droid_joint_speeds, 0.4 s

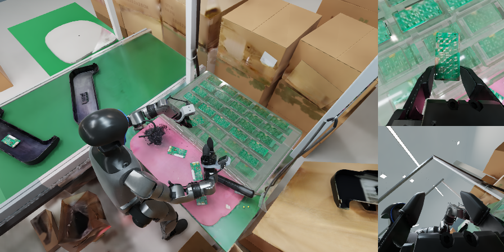R joints -35 -24 -35 26 71 62 75, 309 -178 228, 39 49 78, 75 33 -58, 67. L joints -76 19 -25 33 -48 74 9, 402 23 72, 51 -28 -81, -48 -88 0, 47. Camera -54 -431 1000, 39 40 -83, 71 -70 0

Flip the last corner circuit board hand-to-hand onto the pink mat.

[-0.04, 0.07, 0.02, -0.02, -0.01, -0.04, -0.06, 0.17, -0.07, 0.02, 0.16, -0.11, -0.10, 0.21, 0.13, 0.51]
